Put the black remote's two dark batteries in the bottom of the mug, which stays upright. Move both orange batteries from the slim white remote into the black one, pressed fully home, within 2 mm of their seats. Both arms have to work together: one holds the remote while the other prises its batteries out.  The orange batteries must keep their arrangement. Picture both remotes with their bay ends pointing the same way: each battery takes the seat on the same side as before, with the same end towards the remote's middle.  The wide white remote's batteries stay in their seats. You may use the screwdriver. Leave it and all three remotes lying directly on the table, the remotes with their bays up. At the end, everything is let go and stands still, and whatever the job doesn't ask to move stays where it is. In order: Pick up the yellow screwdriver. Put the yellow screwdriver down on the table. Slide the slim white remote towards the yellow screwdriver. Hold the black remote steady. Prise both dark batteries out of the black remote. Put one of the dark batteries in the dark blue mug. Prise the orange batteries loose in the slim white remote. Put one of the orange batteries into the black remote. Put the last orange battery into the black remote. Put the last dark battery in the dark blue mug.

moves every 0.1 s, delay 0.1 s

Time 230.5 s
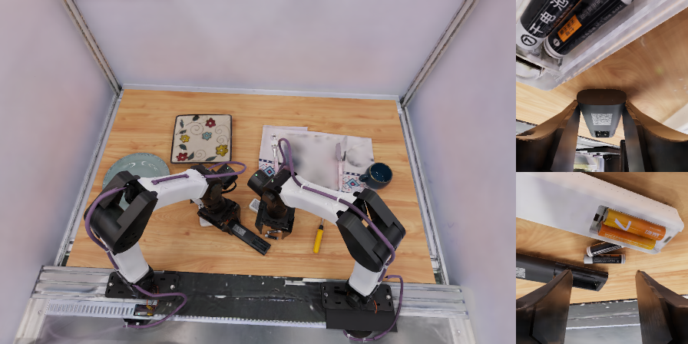C562 R512726319499600499597500476056 L481732325516598487557501582039

R500511500
R501512499
R501513499
R501514499
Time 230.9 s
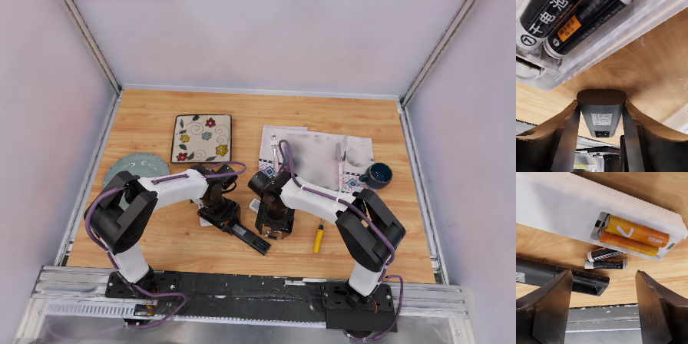C562 R512728320498600500597502476056 L481732325516598487557501582039

R501512499
R501510499
R501510499498500498500
R502510498498500497500
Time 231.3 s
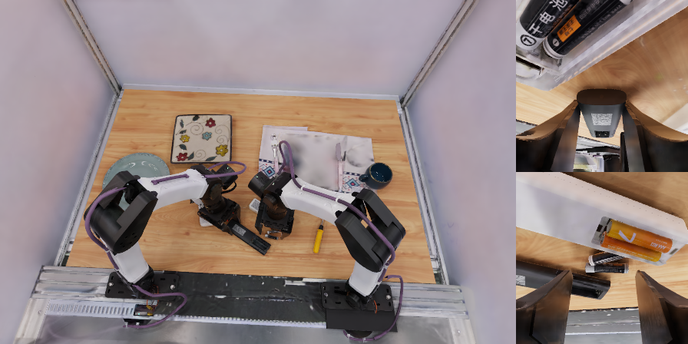C562 R511729320497600501597503476056 L481732325516598488557501582039

R502509498498500497500
R502508498498500498500
R501504499499500499475
R500502500500500499475
